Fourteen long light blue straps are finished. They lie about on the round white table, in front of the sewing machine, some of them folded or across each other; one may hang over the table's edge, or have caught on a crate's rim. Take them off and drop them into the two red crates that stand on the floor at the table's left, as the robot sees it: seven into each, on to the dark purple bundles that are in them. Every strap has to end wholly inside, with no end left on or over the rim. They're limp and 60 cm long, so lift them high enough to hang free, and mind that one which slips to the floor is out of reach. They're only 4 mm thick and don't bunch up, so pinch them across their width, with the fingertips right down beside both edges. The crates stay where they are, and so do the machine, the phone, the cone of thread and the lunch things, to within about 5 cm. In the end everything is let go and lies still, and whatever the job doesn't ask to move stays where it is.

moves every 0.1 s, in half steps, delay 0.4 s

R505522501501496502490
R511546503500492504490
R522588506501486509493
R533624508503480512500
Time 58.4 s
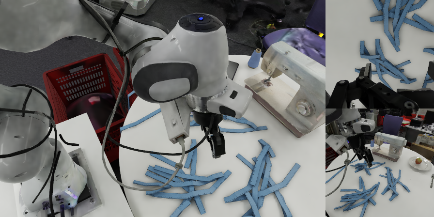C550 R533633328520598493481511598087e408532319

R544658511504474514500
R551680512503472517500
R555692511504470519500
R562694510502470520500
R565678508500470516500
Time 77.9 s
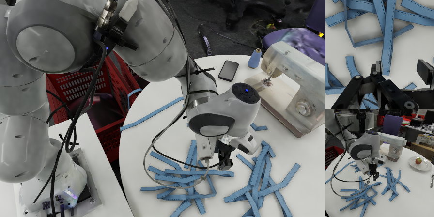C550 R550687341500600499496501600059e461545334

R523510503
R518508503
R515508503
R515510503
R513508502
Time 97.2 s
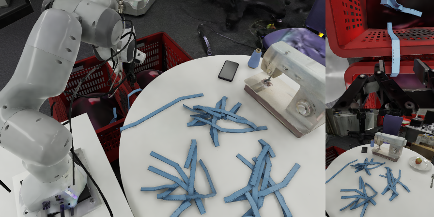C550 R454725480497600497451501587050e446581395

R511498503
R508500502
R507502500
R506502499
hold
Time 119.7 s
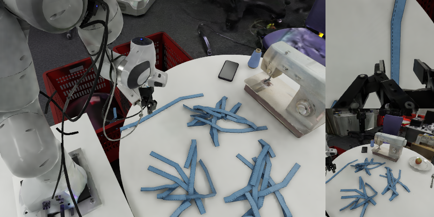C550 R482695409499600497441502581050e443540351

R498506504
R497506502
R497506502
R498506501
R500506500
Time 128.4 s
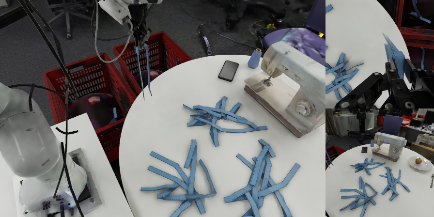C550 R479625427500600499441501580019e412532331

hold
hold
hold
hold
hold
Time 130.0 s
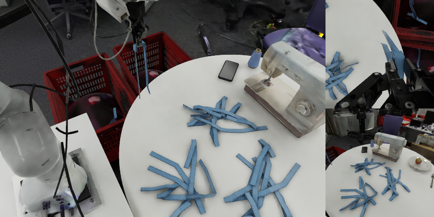C550 R475625432499600501437499578019e414532333

R382566635495486519490
R382578627494484517490
R382594616495484515490
R385608608495484512490
R383622592497484511490
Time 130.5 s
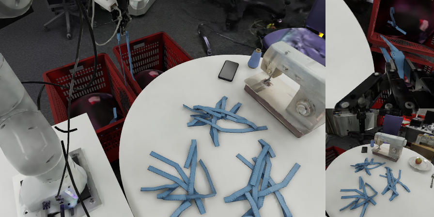C550 R455630457489599501428492569019e424535346

R383632581497484511490
R384640564497484511490
R385646554497484511490
R385650542499482510490
R386654535499482510490
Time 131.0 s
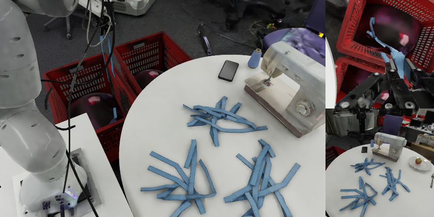C550 R431646475477597497421483559019e434543363

R395644527498482508490
R403634525500482507490
R423612522500484504490
R438592520502486503490
R456568516501488502490
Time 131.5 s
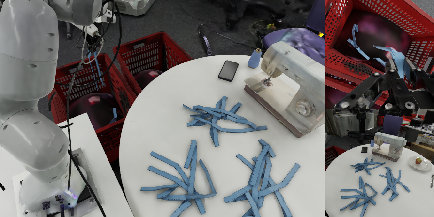C550 R409672482468594494417475550019e438556379

R469552514502490499490
R480536509501492497530
R485528506501494495530
R489522504500496493530
R491518501500496493522
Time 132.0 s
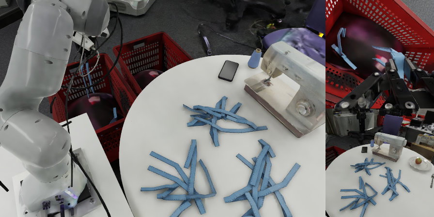C550 R396689484462592491415469544019e439568389

R491518501500496493513
R493518500500496493505
R494518497499496494500
R495518499499498494500
R497514499
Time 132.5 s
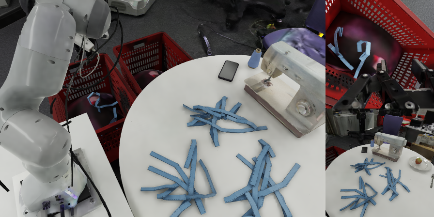C550 R394691486461592491415468542047e439570391

R501508502
hold
R503498501
R503496498
R501498497
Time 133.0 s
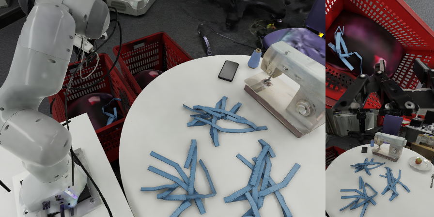C550 R393693485463592490413470540049e438571392

hold
hold
hold
hold
hold
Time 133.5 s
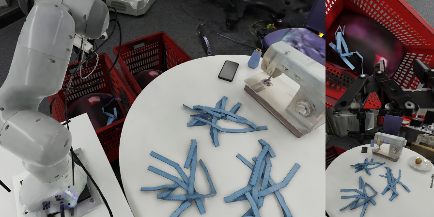C550 R393694486464593490414471541049e438571392

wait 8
R516496479500502500493
R531494463499504498493
R563488430500508496494
R586482405501512495500
R608474376500516493500
R618468354500518493500
R623466342502516492500
R622464337504516491500
R621464336504516491500
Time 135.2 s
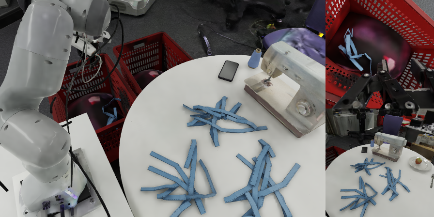C550 R402694478466594490415474545042e440565387

R618464338504516491500
R617464340504516491500
R617466345505516488500
R619466348505514488500
R619466351505514488500
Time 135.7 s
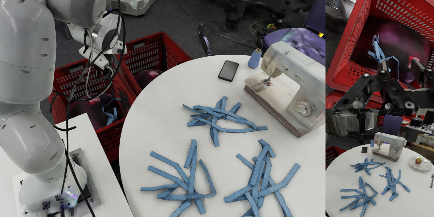C550 R426691451470595492420479556041e443550369

R622466352505514488500
R624466355505514488500
R623468358505514488500
R621468359505514488500
R619472360505514488500
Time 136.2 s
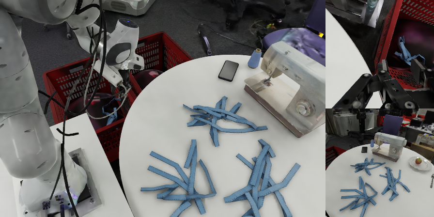C550 R450687422475597494426484565041e436538351

R620474362505514488500
R622478361503512489500
R625484361502512487500
R628490362502510487500
R629496361502510487500
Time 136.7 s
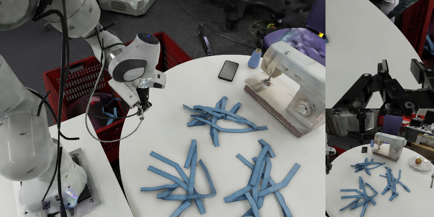C550 R474683394481598497434489574041e429534340

R630502363500510488500
R633508363500510488500
R638520368501510490500
R643530369501512490500
R647544367500512493500
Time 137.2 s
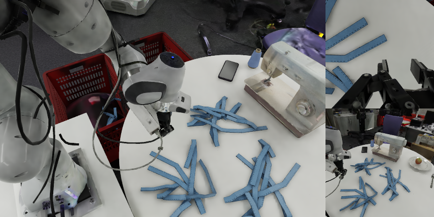C550 R496681366487599499443493582041e430533333

R649554366500510493500
R638562377500508493500
R629566389499508494500
R608564411499506494500
R594560431
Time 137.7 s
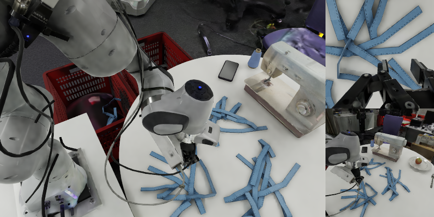C550 R518682339495600500452498588041e439535328

R572548453500500496500
R557536466
R542526480
R531516489
R526512494
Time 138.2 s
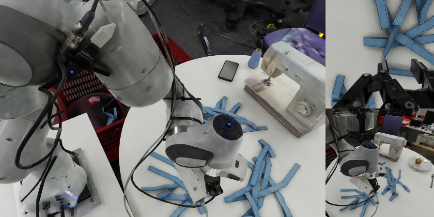C550 R536691320499600499460500592041e456542325

R522510494
R520510495
R519512496
R516512495
R512510497
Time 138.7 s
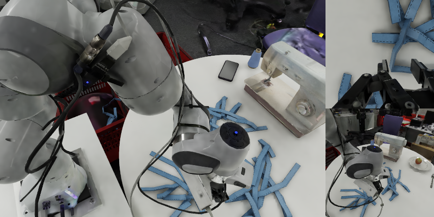C550 R539693317499600499461501592041e460545324

R507506500
R505502504
R501498506
R499496505
R498496504
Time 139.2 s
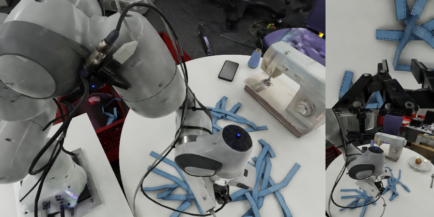C550 R541695316500600499459501591041e462546323

R497496502
R497496499
R497496499
R497496499
R497496499
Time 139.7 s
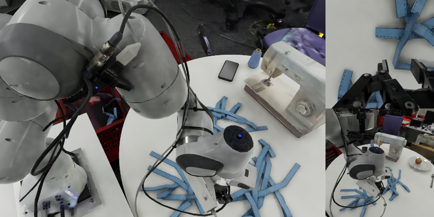C550 R542695316500600500459500591041e463546323

R496496500
R496496500
R496496500
R496496500
R496496500
R496498500
R496498500
R496500500
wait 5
R499514503500506500500
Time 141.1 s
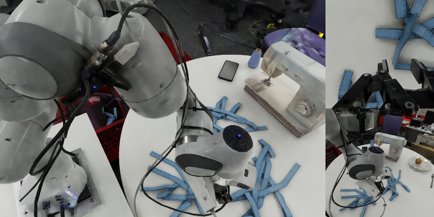C550 R542695316500600500459500591041e463546323

R497528506500510500500
R494552510500514500500
R495574512500518500500
R500580512498516501500
R503578510498510501500
R507564508497508499500
R513550506497506499500
R515536505
R517528506
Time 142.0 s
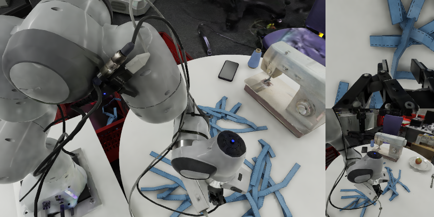C550 R539702317499600501464499593041e466548323

R519522505
R519520505
R517520506
R516518504
R514518504
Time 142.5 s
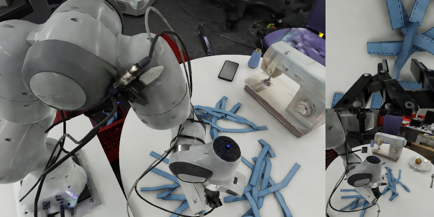C550 R538707318499600500465499594041e470552323

R509514499
R507508496
R503502494
R500496496
R499496498
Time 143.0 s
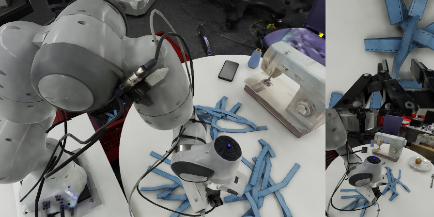C550 R539709319499600500467500594041e471553324

R497496499
R497496502
R496496500
R496496500
R496496500
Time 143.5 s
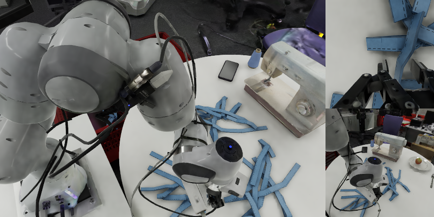C550 R540710318499600499467500594041e472554324

R496496500
R496496500
R496496500
R496496500
R496496500
R496496500
R497496499
R497496499
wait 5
R500502500500500500460
R500502500500500500460
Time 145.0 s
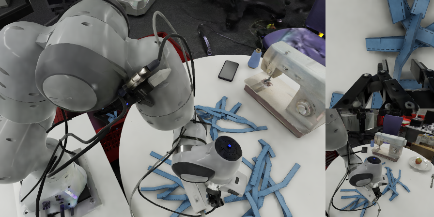C550 R540710318499600499467501594041e472554324

R500502500500500500461
R502500499500500500470
R502500499500500500480
R502500499500500500489
R502500499500500500495
R502500499500500500495
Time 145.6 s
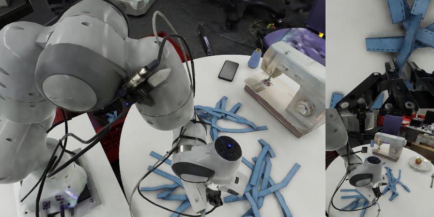C550 R540710318499600499467501594015e472554324

R502500499500500500495
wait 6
R502490499
R502478499
R500452500
R498430501
R494396506
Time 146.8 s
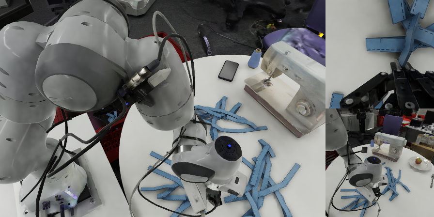C550 R540710318499600499467501594004e471553324

R489370509
R481340518
R474320527
R467308535
R465304539
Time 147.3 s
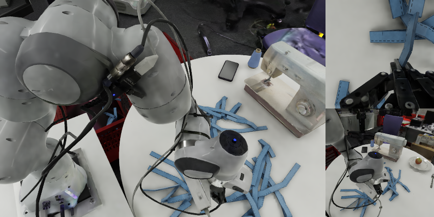C550 R542700318500600499467501594004e465549324

R464306542
R465310544
R467314550
R469318558
R466326576
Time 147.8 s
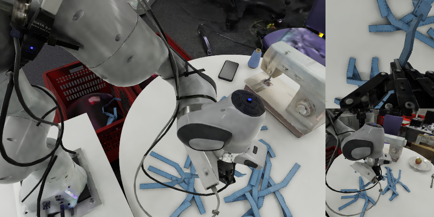C550 R541667322499600499467501594004e443536325

R463334591
R456352614
R449366630
R441388648
R437404660
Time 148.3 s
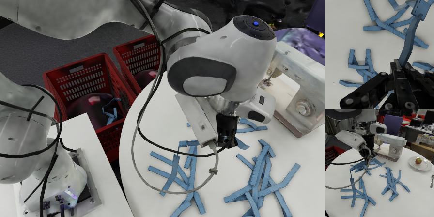C550 R534632330500600499467501595004e420532325

R432426672505498501496
R427442680508498502496
R431458671508498502496
R436466659508498505496
R448474633508498505496
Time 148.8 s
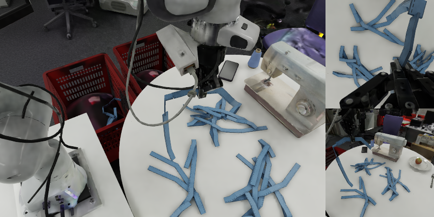C550 R524608353501600496467504594004e408532326

R458478613508498505496
R471484585508498505496
R480488565507498508496
R489494548507498508496
R495498538507498508496
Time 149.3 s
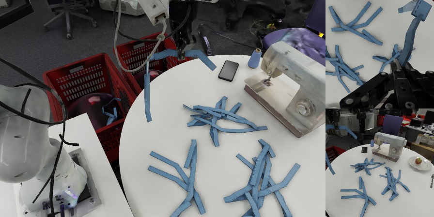C550 R512600380502600496467504594004e403532327

R495500535507498508496
R497502534507496508496
R497502534507496508496
R497502534507496508496
R498500529506496506496
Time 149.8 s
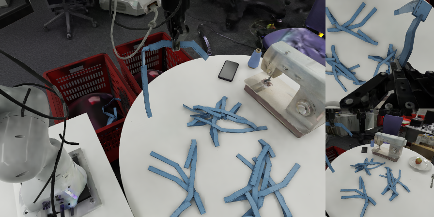C550 R509598385503600496468505595004e403532328

R501500521505498504496
R502500511
hold
hold
R498498497
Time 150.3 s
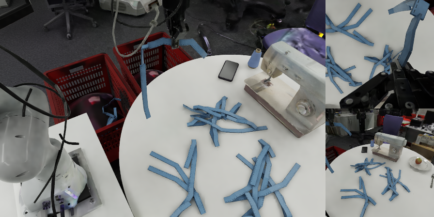C550 R509598389501600499467502595004e405532328

R498498497
R498500497
R498500497
R498500497
R498500497
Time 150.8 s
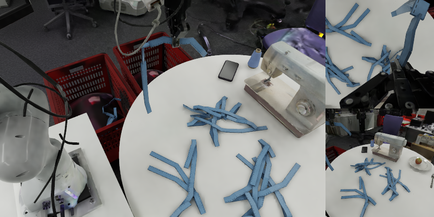C550 R509598390500600500467500595004e406532329

R498500497
R498500497
R498500497
R498500497
R498500497
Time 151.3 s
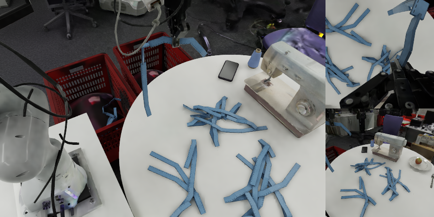C550 R509598390500600500467500594004e406532329

R498502497
R498502497
R498502497
hold
hold
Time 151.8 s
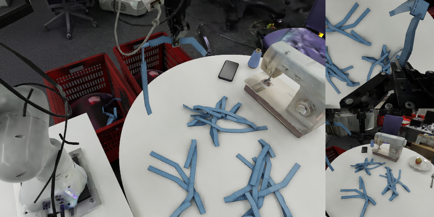C550 R509598390500600500467500594004e406532328

hold
hold
hold
R486500520501498502496
R474500539499496503496
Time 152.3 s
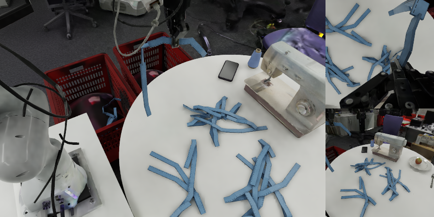C550 R508598389500600499467500594004e405532328

R446500574500492504496
R424500600499490505496
R404498629498490508496
R393496645496492509496
R390494656497492511496
R393496661497490511496
R396498661498490513496
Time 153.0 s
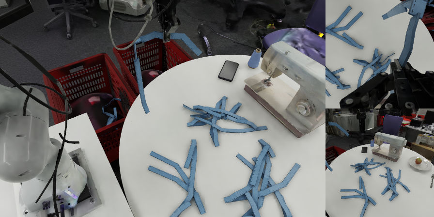C550 R500599400497600501462498592004e405532329

R398500662499490514496
R397508663497492515496
R395516664497492515496
R393532661497492515496
R395544657497490515496
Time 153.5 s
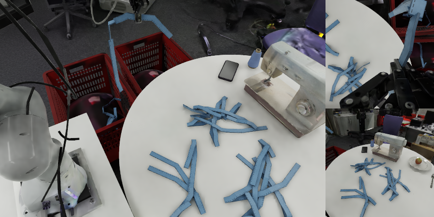C550 R477599427494600500453497588004e408532332

R401566651498490513496
R402582648497490511496
R405604638497490511496
R405618630500490512496
R410634616500492512496
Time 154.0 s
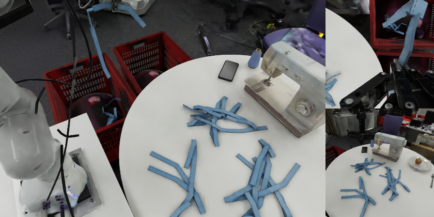C550 R453604453486599498445493584004e419533342

R412646603500492512496
R417656588500492512496
R420664577500490512496
R426670564501490509496
R430678558501492509496
